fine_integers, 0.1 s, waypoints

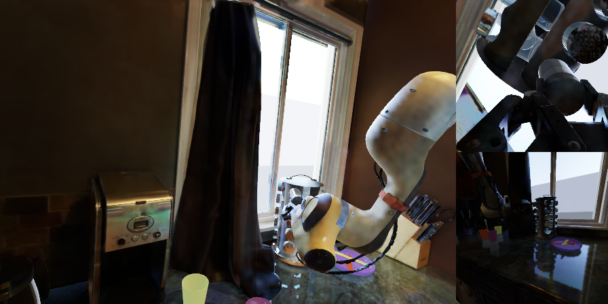R 617 -75 286, 77 -62 13, 59 63 -50, 42. Camera 52 587 523, 86 -51 -9, -50 -86 8
61713,-7511,28572,1155,15166,-9797,4226

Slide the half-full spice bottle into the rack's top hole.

63786,-8043,29396,2125,16421,-10169,245
